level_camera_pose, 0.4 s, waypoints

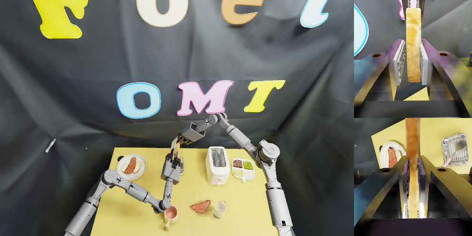R 43 927 704, -48 85 21, 84 51 -17, 8. L 12 954 648, 11 12 99, 85 51 -16, 15. Camera 1287, 2 71 70, 100 -3 0
R511732426452585521584551483008 L503738412511512599585551484015

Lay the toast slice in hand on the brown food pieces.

R511732426452585520584551483004 L503739412512513598584551483002
